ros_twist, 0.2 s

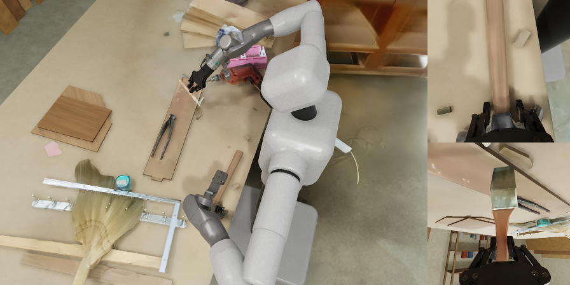R 469 -220 154, 52 48 -71, -72 69 -6, 18. L 208 194 22, -4 -45 -89, -100 7 0, 43. Camera 46 644 1210, 19 -51 -84, -94 -34 0

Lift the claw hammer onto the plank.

right_twist: {linear: {x: -0.005, y: -0.006, z: -0.014}, angular: {x: -0.16, y: 0.15, z: 0.66}}
right_gripper: {position: 0.000}
left_twist: {linear: {x: 0.000, y: 0.000, z: 0.000}, angular: {x: 0.00, y: 0.00, z: 0.00}}
left_gripper: {position: 0.042}
